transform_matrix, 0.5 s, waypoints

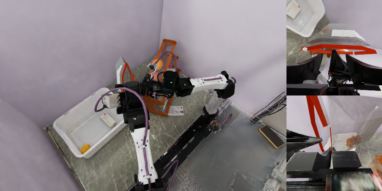R 323 90 418, 86 51 -3, 43 -75 -51, 2. L 306 126 434, 83 -23 -51, 42 -36 84, 83. Camera -76 389 1049, 43 -39 -81, -68 -74 0
right matrix: 0.278 0.425 0.861 0.323 -0.423 -0.751 0.507 0.090 0.862 -0.506 -0.029 0.418; gripper: 0.002
left matrix: 0.378 0.419 0.826 0.306 0.905 -0.355 -0.234 0.126 0.195 0.836 -0.513 0.434; gripper: 0.083

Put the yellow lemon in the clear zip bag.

right gripper: 0.000
left matrix: 0.613 0.325 0.720 0.245 0.695 -0.655 -0.296 0.180 0.376 0.682 -0.627 0.424; gripper: 0.084
